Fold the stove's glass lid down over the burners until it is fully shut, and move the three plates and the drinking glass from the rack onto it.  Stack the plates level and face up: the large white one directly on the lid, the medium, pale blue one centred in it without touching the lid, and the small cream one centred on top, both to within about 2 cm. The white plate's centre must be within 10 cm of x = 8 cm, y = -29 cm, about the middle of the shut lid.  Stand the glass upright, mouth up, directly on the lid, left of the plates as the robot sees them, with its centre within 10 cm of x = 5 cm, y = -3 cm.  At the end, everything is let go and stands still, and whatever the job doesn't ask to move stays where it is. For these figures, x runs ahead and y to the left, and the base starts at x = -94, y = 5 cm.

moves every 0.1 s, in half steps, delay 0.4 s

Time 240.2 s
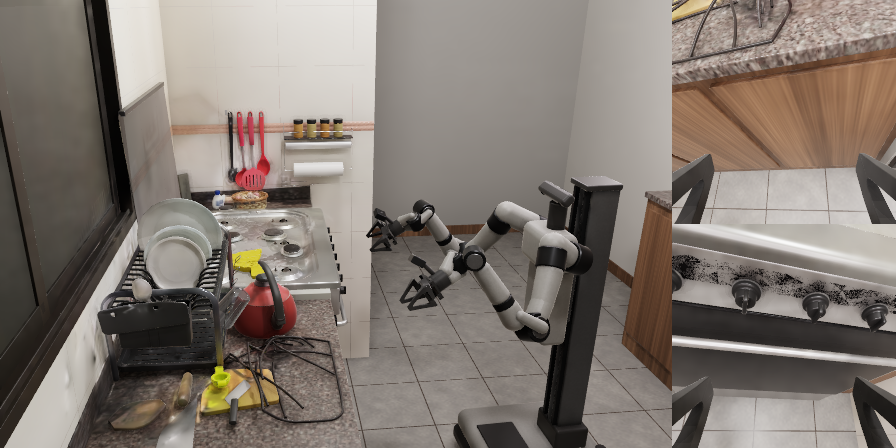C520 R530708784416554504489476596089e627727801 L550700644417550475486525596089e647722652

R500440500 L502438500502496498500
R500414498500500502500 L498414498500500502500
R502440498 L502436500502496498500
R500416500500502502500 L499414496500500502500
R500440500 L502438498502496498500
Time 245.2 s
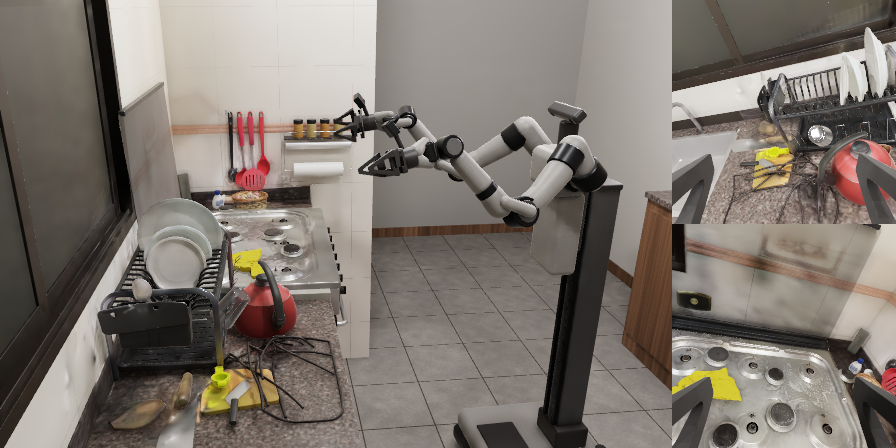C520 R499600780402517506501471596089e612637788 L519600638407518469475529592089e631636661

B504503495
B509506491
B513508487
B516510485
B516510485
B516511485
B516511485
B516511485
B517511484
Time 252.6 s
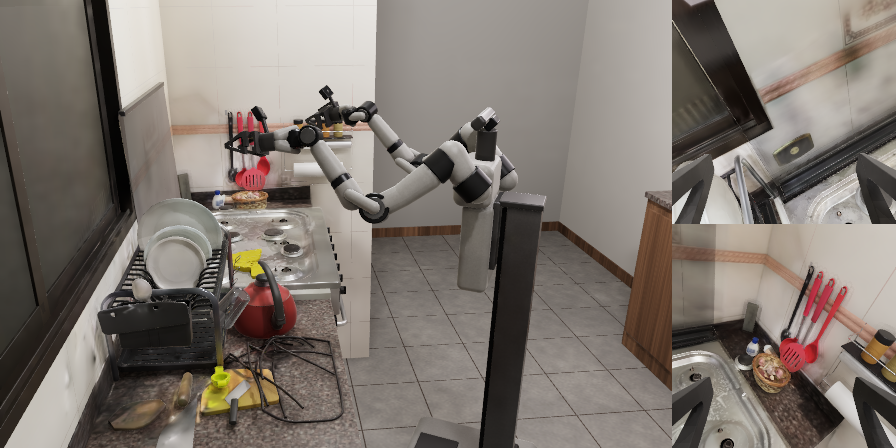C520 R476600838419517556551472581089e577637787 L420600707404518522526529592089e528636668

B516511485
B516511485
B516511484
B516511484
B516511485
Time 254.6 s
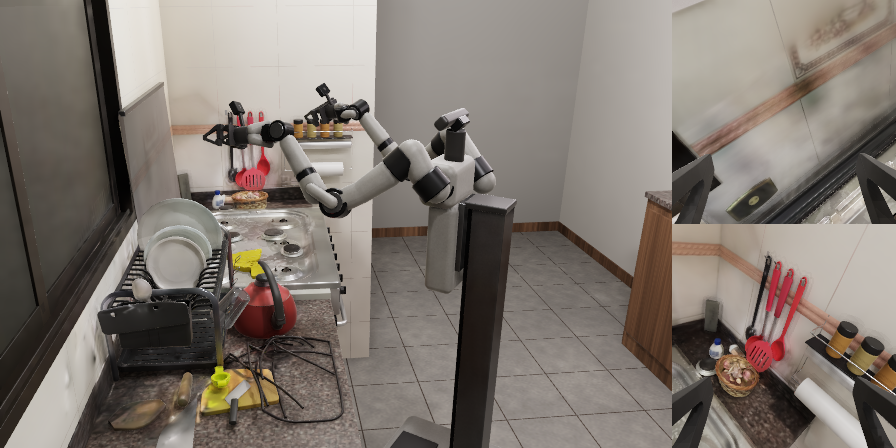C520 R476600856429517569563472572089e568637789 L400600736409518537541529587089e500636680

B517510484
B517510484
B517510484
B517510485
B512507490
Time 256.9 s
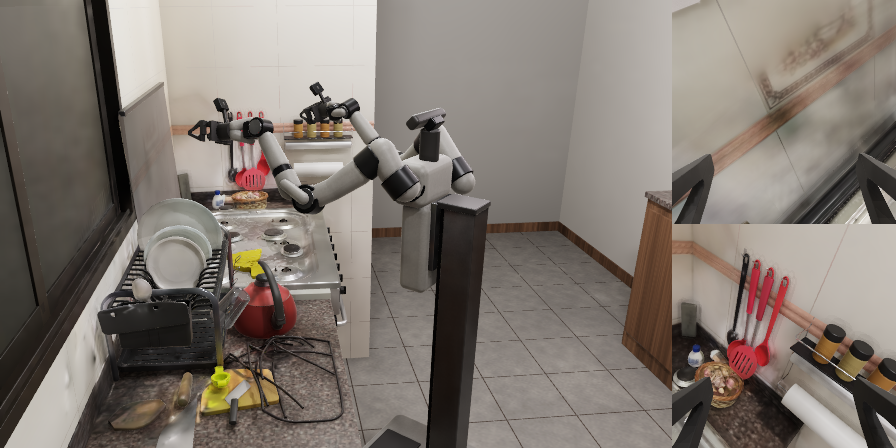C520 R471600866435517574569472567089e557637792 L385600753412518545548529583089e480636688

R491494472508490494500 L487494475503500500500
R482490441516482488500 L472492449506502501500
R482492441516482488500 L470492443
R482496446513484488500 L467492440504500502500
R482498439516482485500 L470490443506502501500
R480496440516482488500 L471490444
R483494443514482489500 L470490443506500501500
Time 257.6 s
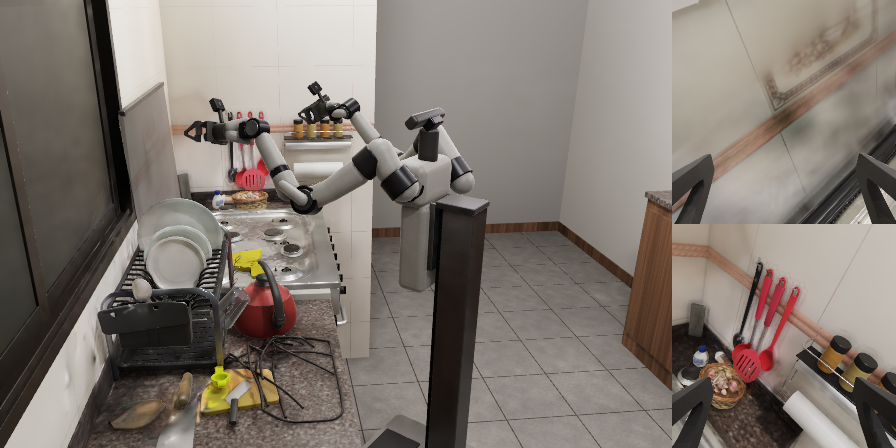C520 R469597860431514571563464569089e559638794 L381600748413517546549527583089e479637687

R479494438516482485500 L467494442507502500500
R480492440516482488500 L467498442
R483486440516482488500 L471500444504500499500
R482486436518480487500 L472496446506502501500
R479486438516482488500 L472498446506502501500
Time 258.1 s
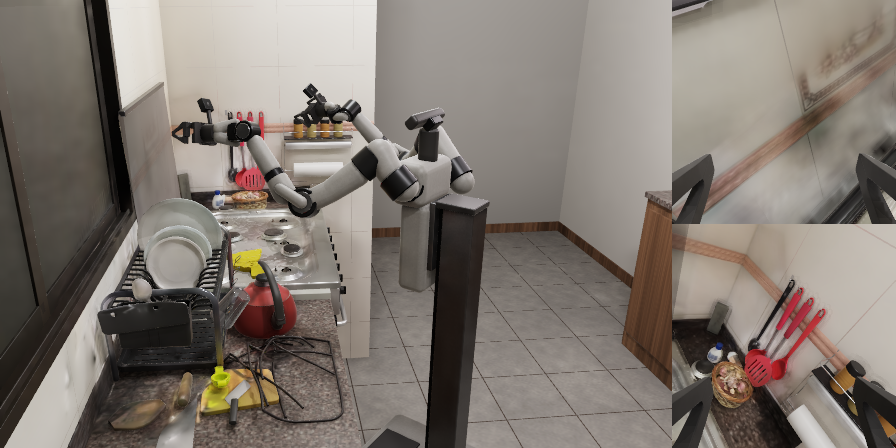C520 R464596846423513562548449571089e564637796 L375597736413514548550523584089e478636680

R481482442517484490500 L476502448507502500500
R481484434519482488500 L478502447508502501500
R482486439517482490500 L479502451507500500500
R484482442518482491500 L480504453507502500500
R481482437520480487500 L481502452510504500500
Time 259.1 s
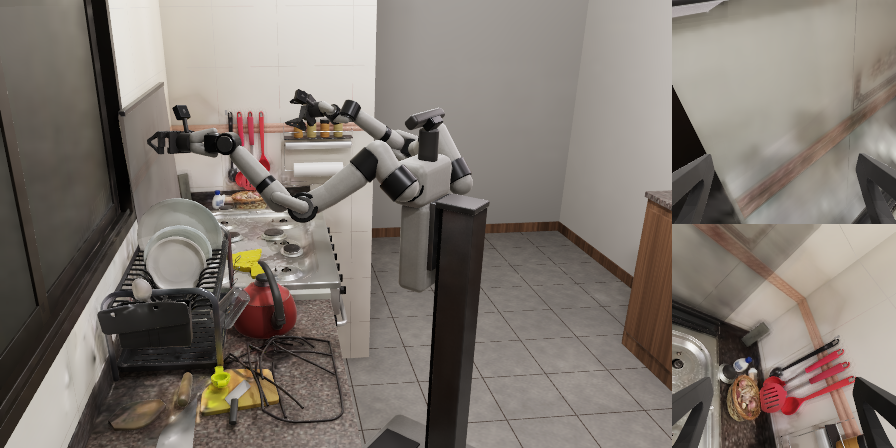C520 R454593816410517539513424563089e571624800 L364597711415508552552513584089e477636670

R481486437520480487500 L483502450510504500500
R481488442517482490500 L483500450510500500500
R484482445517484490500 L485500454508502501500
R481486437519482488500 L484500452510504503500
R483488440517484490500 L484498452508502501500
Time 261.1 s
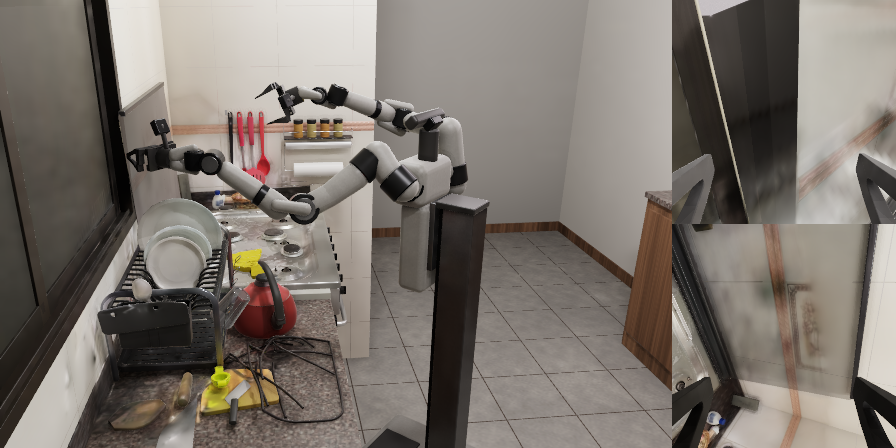C520 R437582760409541499459409506089e560594788 L356601690417501556556501583089e477635663

R495500484505496496500
R494502485505496496500
R494502482506494495500
R496500481506494495500
R498500487
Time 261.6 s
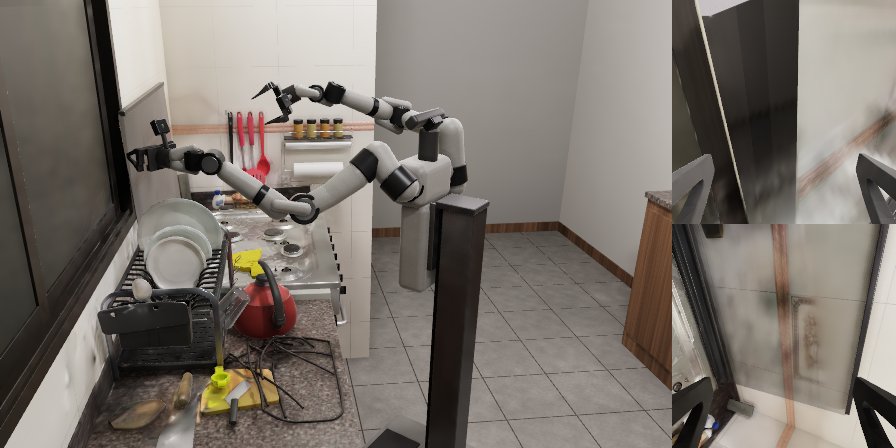C520 R436582754410544497456410500089e558592785 L356601690417501556556501583089e477635663

R498500494
hold
hold
hold
hold
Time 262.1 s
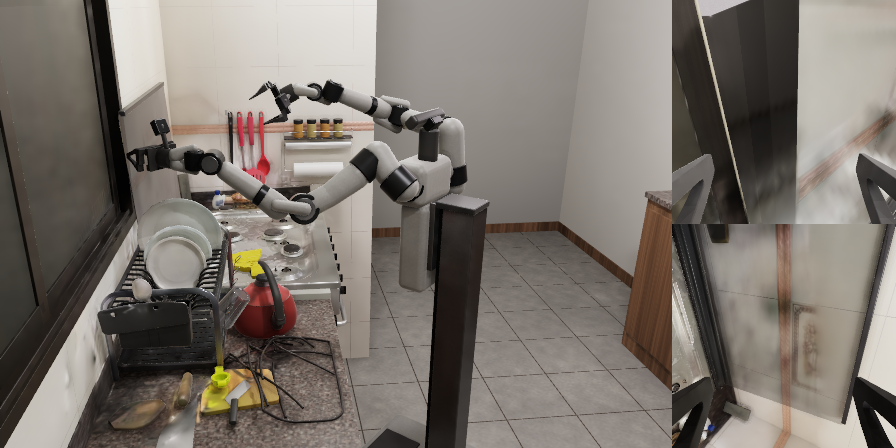C520 R435581751411546495454411496089e557591784 L356601690417501556556501583089e477635663

R500502497
hold
hold
hold
L496510498502504503500
L492520499505510506500
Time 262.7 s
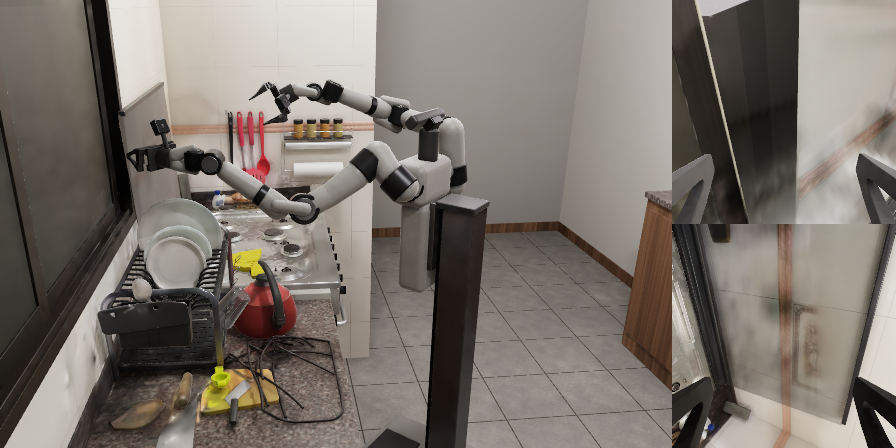C520 R435582751412547495454412495089e557591784 L356601690417501556556501583089e477635663

L492522496505508504500
L489528496503506500500
L490518500502506503500
L490516500
L491504502501502502500
L489498506
L490500507
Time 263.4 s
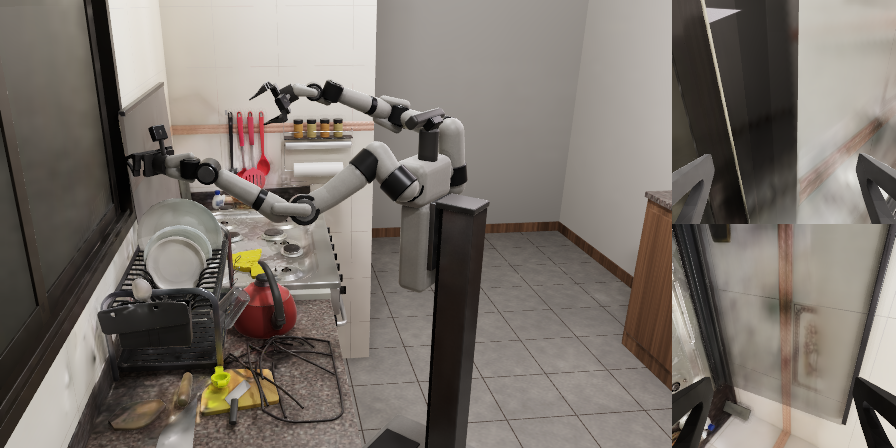C520 R435582751412547495453412495089e557591784 L355604689421495561561501579089e477635663

L490502507
L488500507
L490502507
L496500505
L499500506
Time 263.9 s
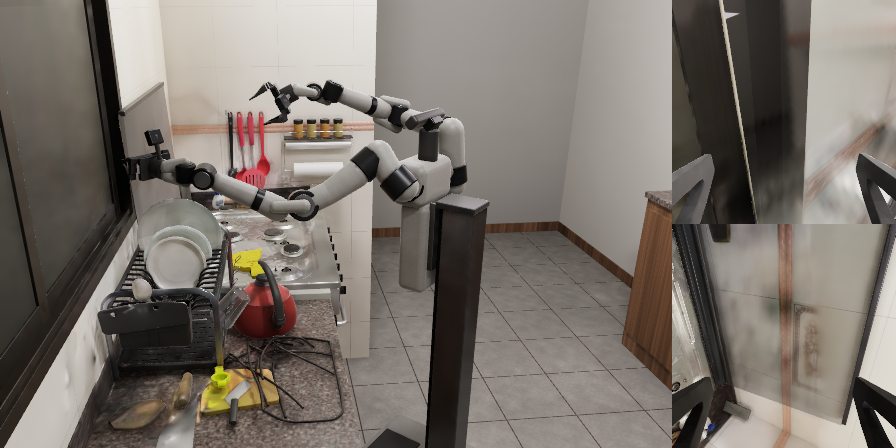C520 R435582751412547495453412495089e557591784 L352605688422493562562500579089e477632663

L499502506
L499502506
L499504506
L501502504
hold
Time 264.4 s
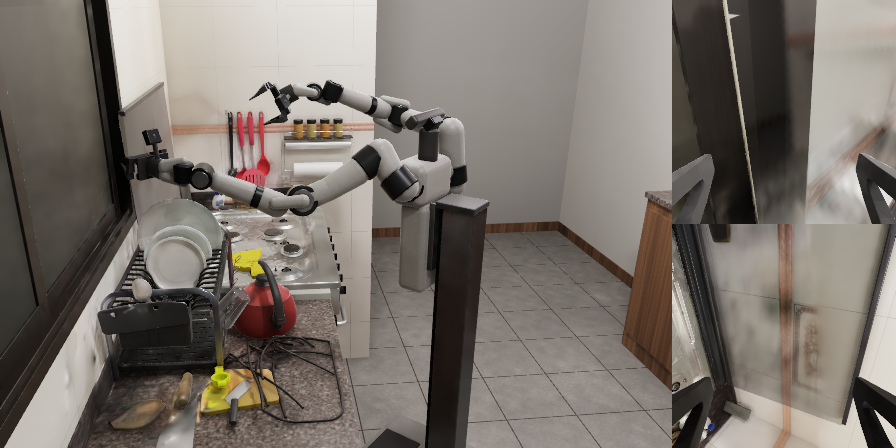C520 R435582751412547495453412495089e557591784 L351605689422492562562499579089e476629664

hold
L496502505
L493500508
L492496509
L493492510
L497492510
L500496507
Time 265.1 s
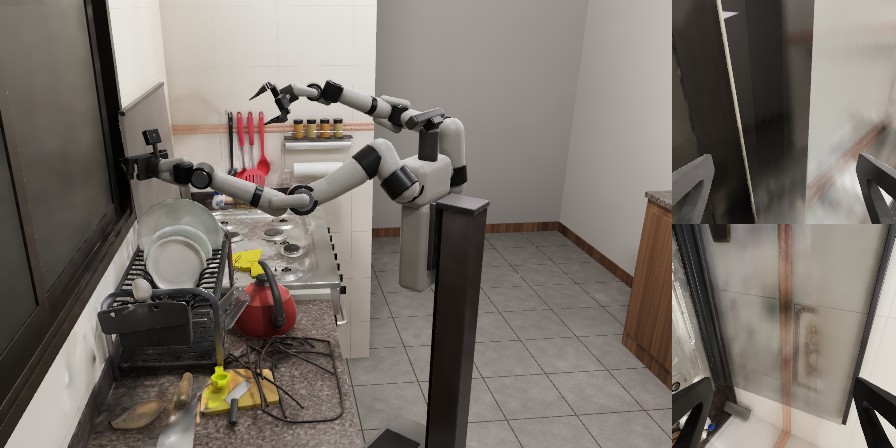C520 R435582751412547495453412495089e557591784 L350606689422494562562500579089e476628664

L501496504
L500498503
L500498503
L501498504
L501498504
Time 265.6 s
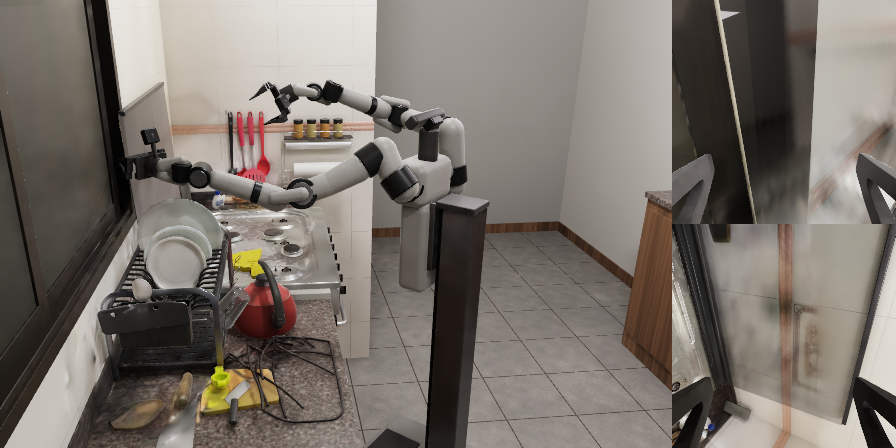C520 R435582751412547495453412495089e557591784 L349605690421494561561500579089e476624666

hold
hold
hold
L500498507
L498498514
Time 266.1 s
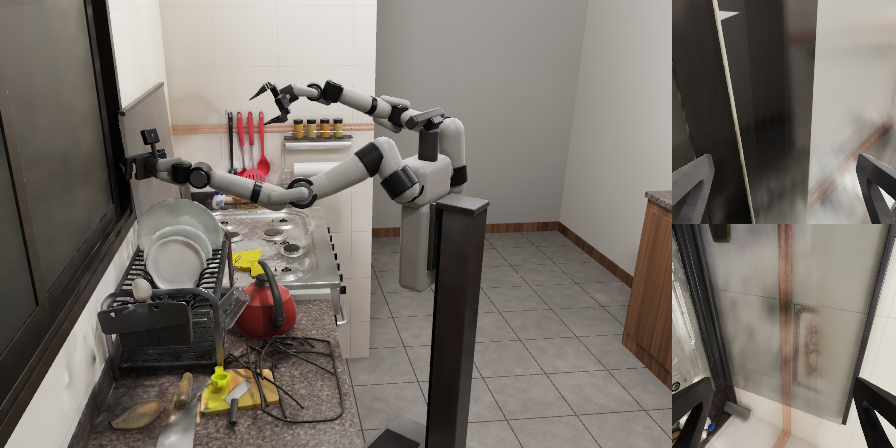C520 R435582751412547495453412495089e557591784 L349605690421493561562500579089e476624666

L499500518
L498494517
L498498507
L498494507
L496496505
L498496507
L498496504
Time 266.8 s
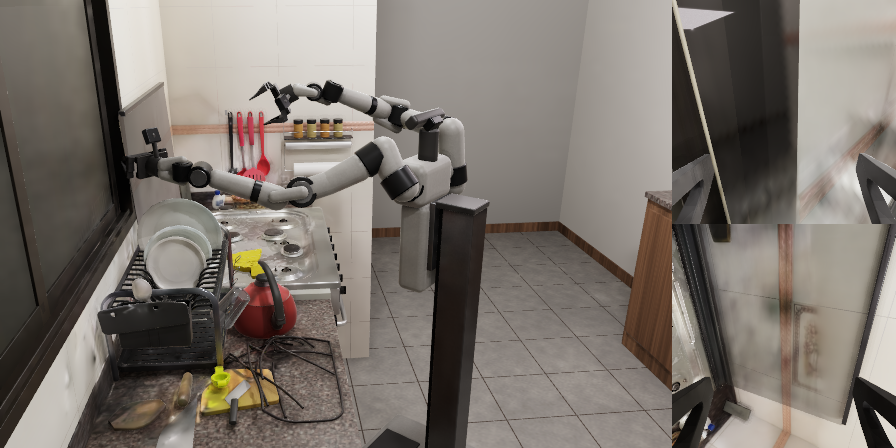C520 R435582751412547495453412495089e557591784 L349606694423493563563500578089e476624667

L497498502
L496500505
L499496506
L500496503
L500500503
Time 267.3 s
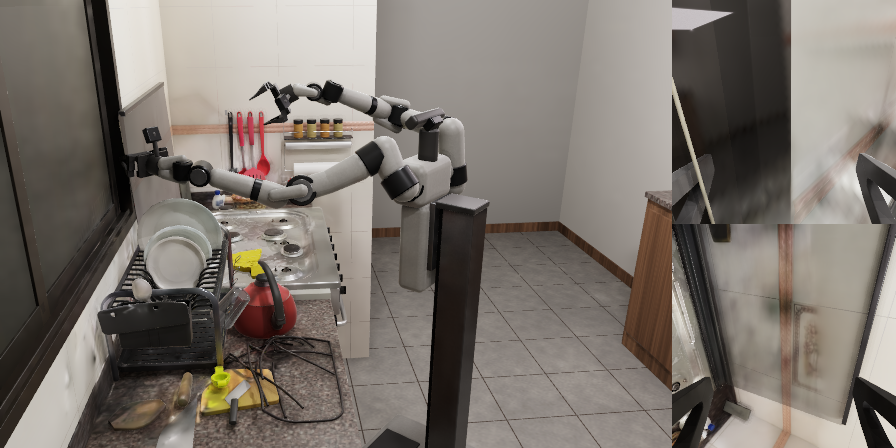C520 R435582751412547495453412495089e557591784 L349605696422493563563500578089e476623668

hold
hold
L500496503
L500496503
hold
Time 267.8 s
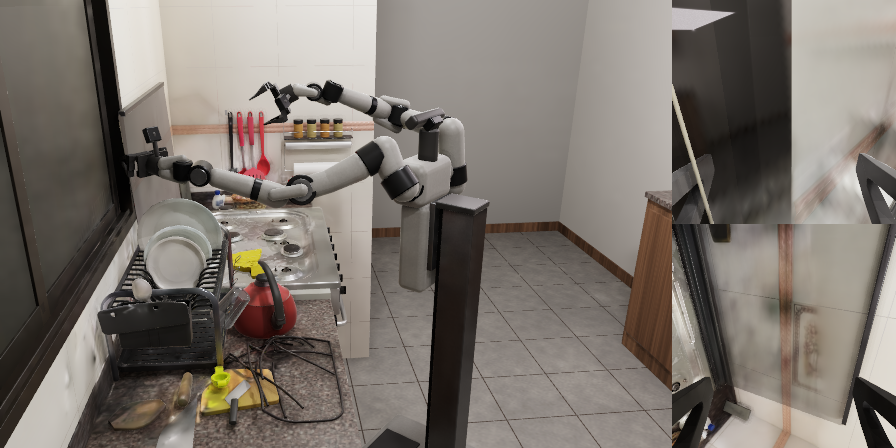C520 R435582751412547495453412495089e557591784 L349605696422493562562500578089e476622669

hold
L502498503
L504496505
L504498505
L505500504
L506498505500504500500
L508496507501506502500
L509500506503508500500
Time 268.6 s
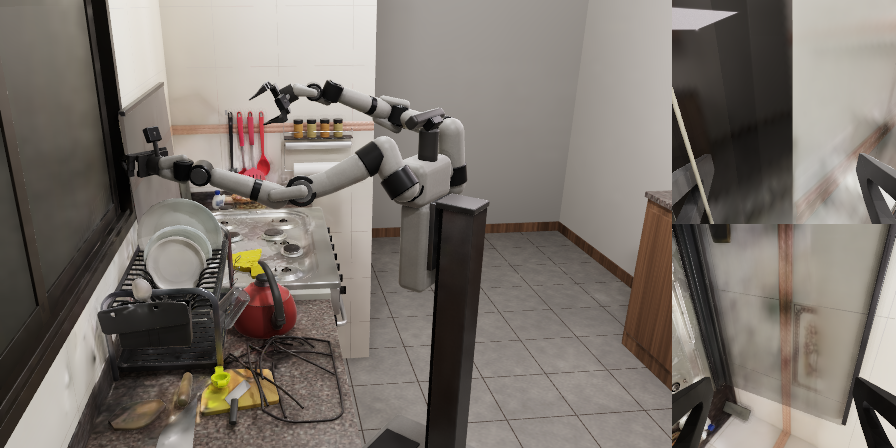C520 R435582751412547495453412495089e557591784 L349605696421494561561501579089e476624669

L512496506503510500500
L513494508500510500500
L513496508500510500500
L514492509501510502500
L517492510501512502500
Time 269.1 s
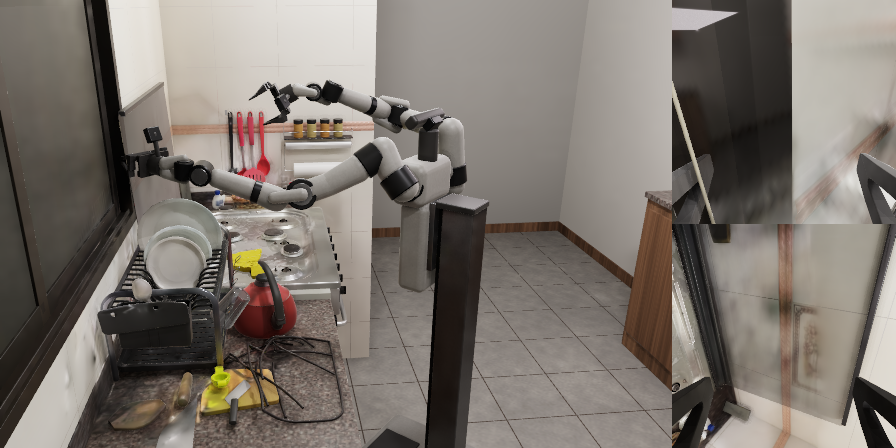C520 R434582751412547495453412495089e556591784 L349605696421493561561501579090e476626668

L518494511501514502500
L519494513500516500500
L522492513502516499500
L522492513501516502500
L523492511501516502500
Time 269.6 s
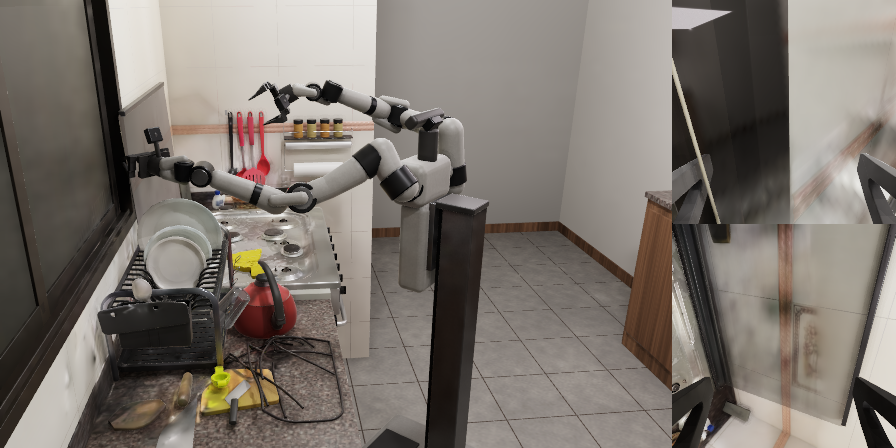C520 R434582751412547495453412495089e556591784 L351606695423494564564501577091e476628666

L500500500500500500500 B500500500
L500500500500500500500
L496492508
L493496500
L498496497e500486503
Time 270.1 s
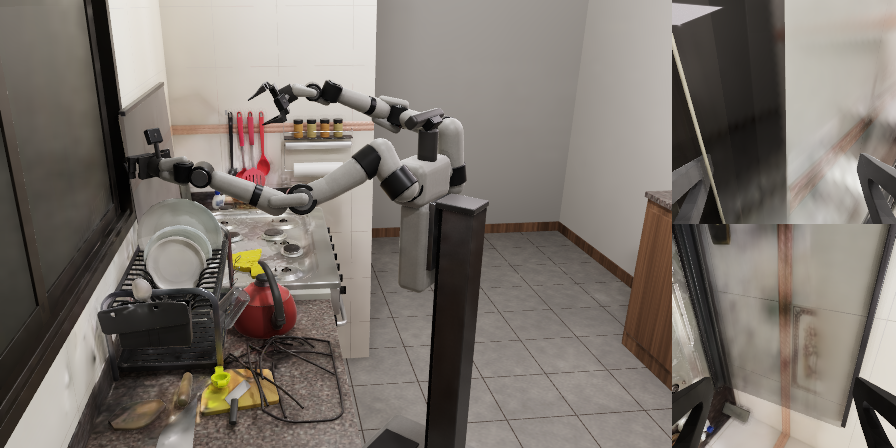C520 R434582750412547495453412495089e556591783 L352607694425495567567500575090e476628665

L502490496
L501494494
L501494494
L501496494
L501494492
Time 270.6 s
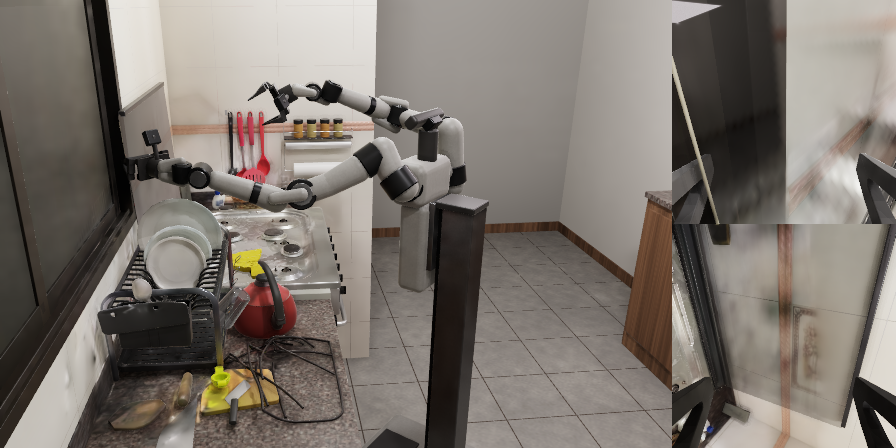C520 R434582750412547495453412495089e556591783 L351608695426495567567499574090e476625666

L501494487
L497492490
L495488496501498502500
L492484499501494504500
L487492502501494504500
L488502504e502454516
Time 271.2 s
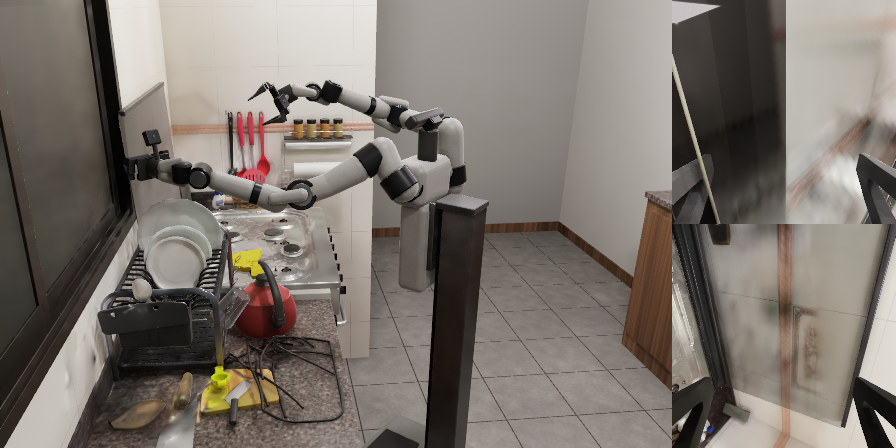C520 R434582750412547495453412495089e556591783 L351607695427495568568499573090e476623666

L494498509
L497488510
L496494505
L496502505
L498504507
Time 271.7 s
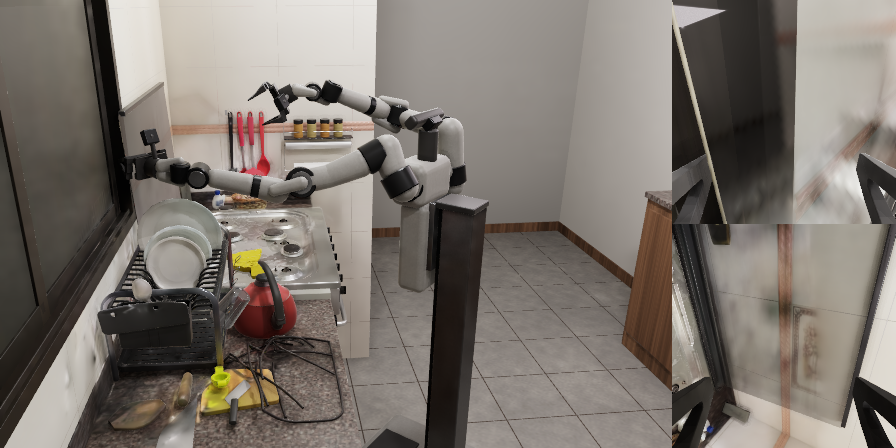C520 R434582750412547495453412495089e556591783 L349606695425493566566500575090e476617668

L497502510
L497502510
L498502507
L498502507
L498502504
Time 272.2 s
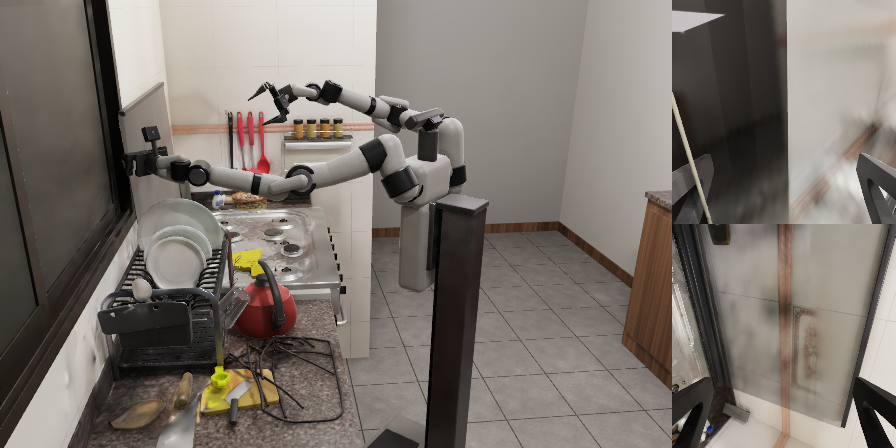C520 R434582750412547495453412495089e556591783 L349604696425493566566501575090e476615669

L498502504
L498502504
L498502504
L498502504
hold
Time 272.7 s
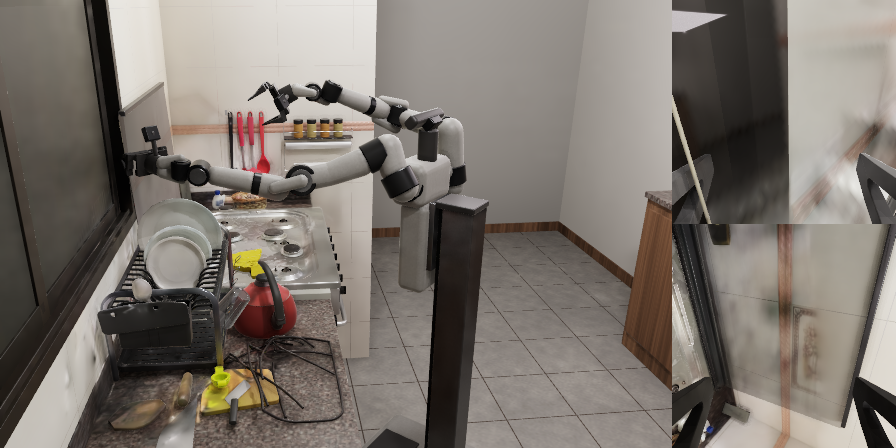C520 R434582750412547495453412495089e556591783 L349604696424493565565501576090e476615670

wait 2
L501502502
L501502504
L502500506
Re496520491 L503502508
Re496520491 L504500509e501518502
L504500509
R500506497 L506504508
L506504508
R500496497 L504504509
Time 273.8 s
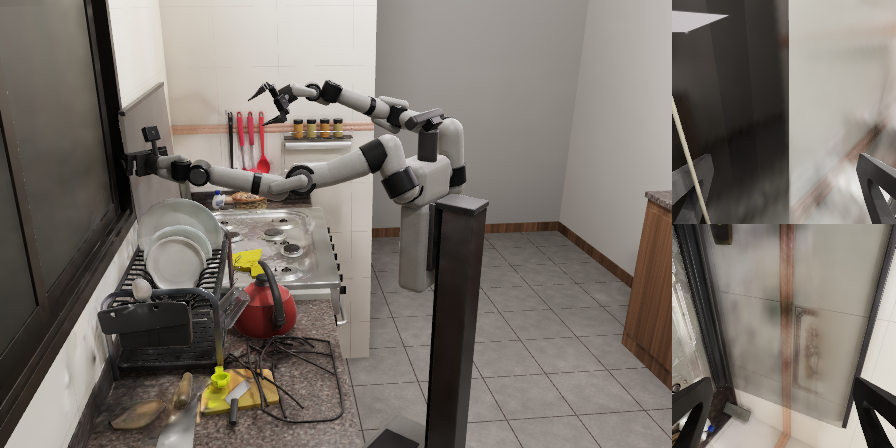C520 R434582750412547495453412494089e555591783 L349604696424492564564500577090e476616670

R499494498 L503504508
R500494500 L503504508
R500496500 L503502508
L504500509
L504500509
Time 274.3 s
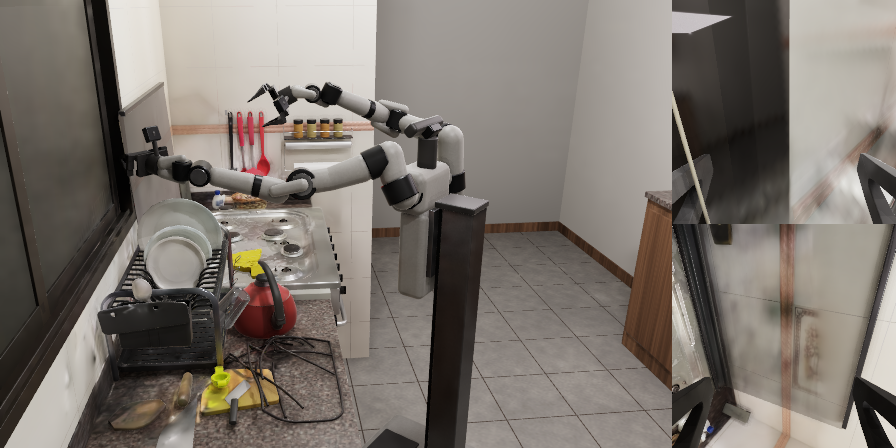C520 R434583750412547495453412494089e555594782 L349604696423492563564500577091e476618670

L503502508
L503502508
L503500508
L504500509
L503500508
L504500509
L506500508
L507500510
L507500510
R500506500 L507502510
L507502510
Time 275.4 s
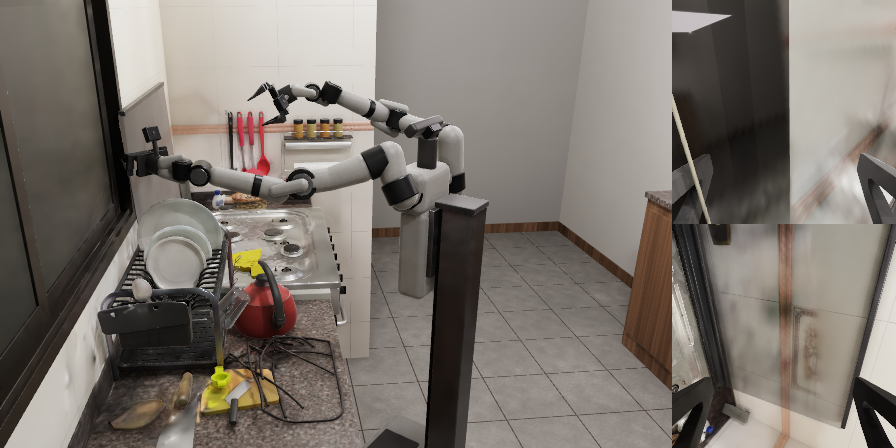C520 R434582750412547495453412494089e555594781 L349605696423492563564500577091e476618670

L506504505
L507502503
L505502506
L505502511
L504500512
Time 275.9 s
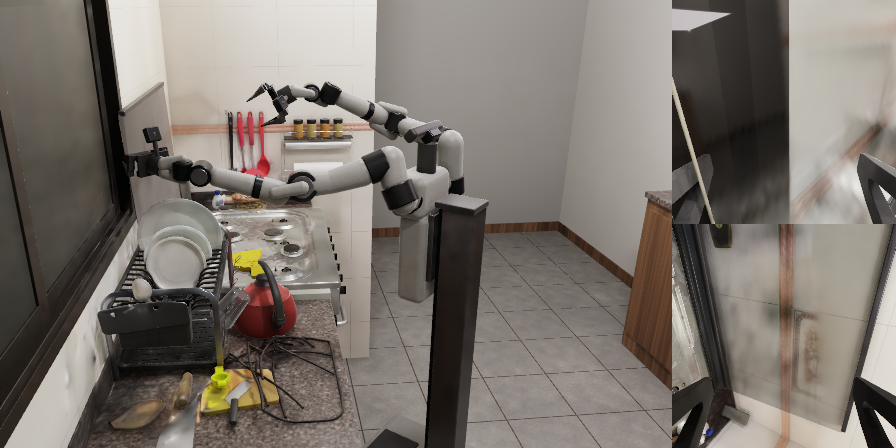C520 R433582749412547494453412494089e554597780 L349605696423493563564500577091e476620670

R500494500 L504500512
R500494500 L503498508 B499499494
R500496500 B499499493
L502498503
L502498506
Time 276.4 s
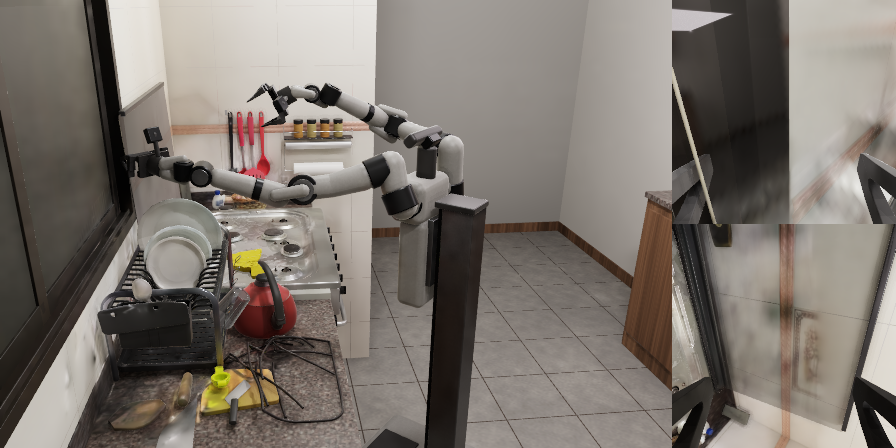C520 R433583749412547494453412494089e553599779 L350605695423493563563500577091e477622670

L503498508
L503498508
L503498510
L503498510
L503496510
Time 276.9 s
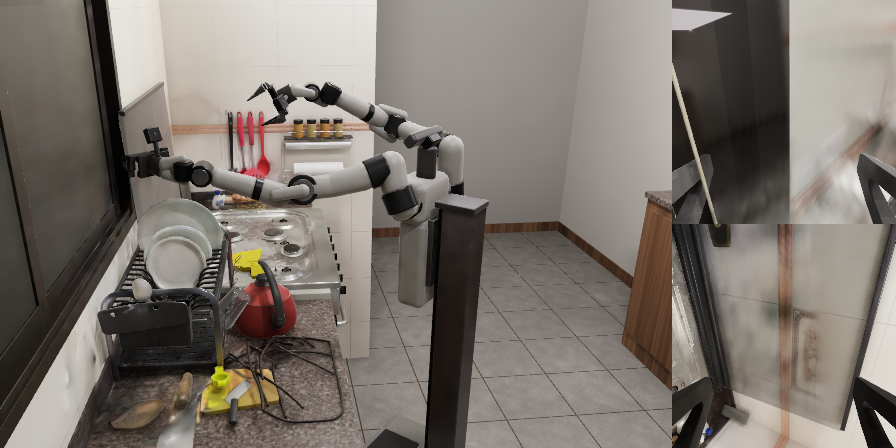C520 R433582749412547494453412494089e553599779 L350605695423493563563500577091e477622670

L504498509
L505498511500506500500
L508498511500508500500
L508498511500510500500
L508500511500510500500
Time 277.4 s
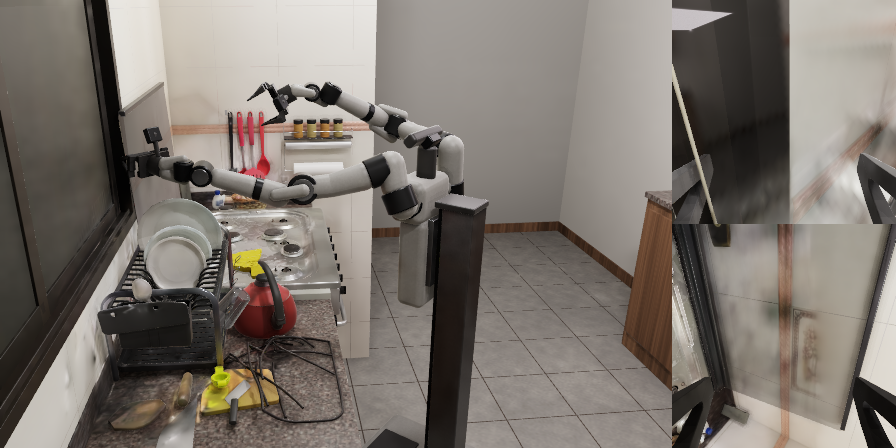C520 R433582749412547494453412494089e553599779 L350605695423493563563500577091e477622670

L509498513500510500500
R498500504 L509500513501510502500
L509500513501510502500
L511500515501510502500
L511498515500510500500
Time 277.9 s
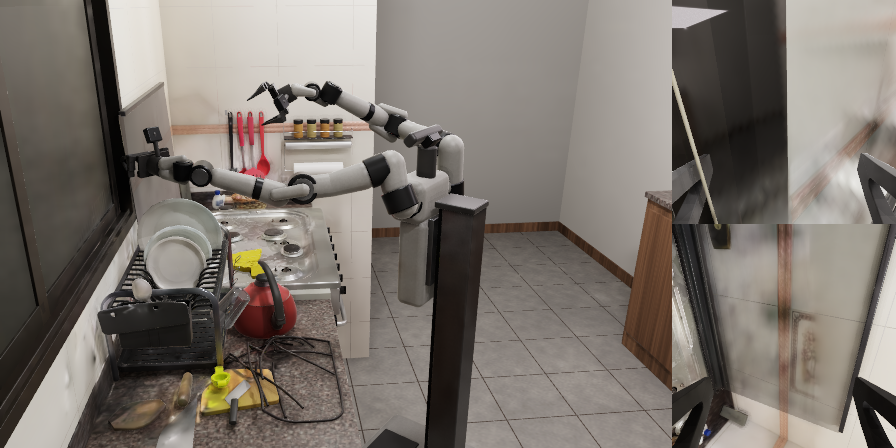C520 R434581748412547493453412494089e553598779 L350605695424494565565501576091e477621669

L509498516500508500500
L507498517501508502500
L506500515500506500500
L506498515500506500500
L506498515500506500500
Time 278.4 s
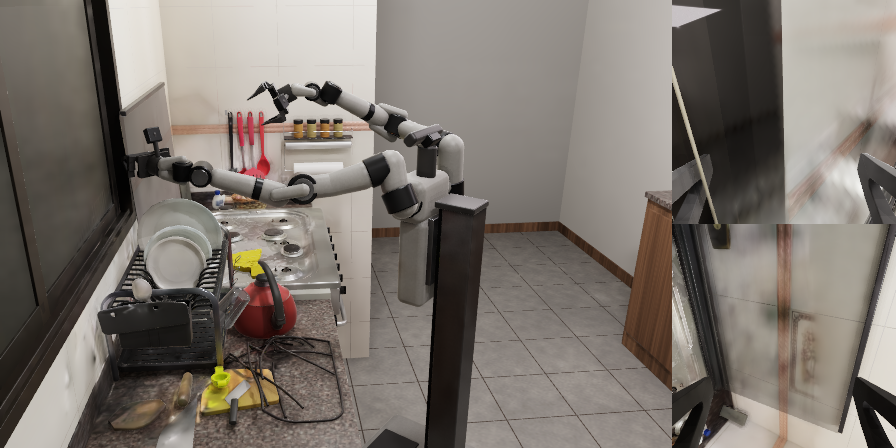C520 R433581748412547494453412494089e553598779 L351605695426494567567501574091e477621669

L506500515500506500500
L506500515500506500500
L506500515500506500500
L507498517500506500500
L506500515500506500500
L506500515500506500500
L506500515500506500500
L506500515500506500500
L506500515
L506500515
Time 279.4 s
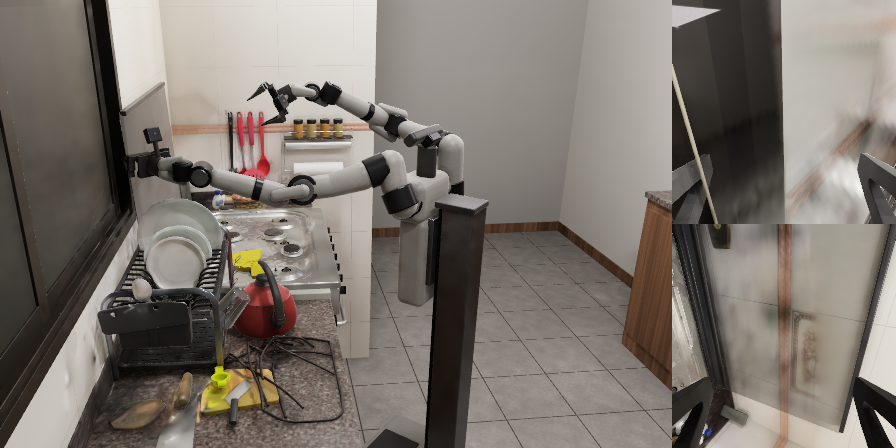C520 R433582748412547494453412494089e553598779 L351605695426493567567500574091e477622669

L506500515
L506500515e503494508
L506500515e503490508
L506494518501506502500
L505502516
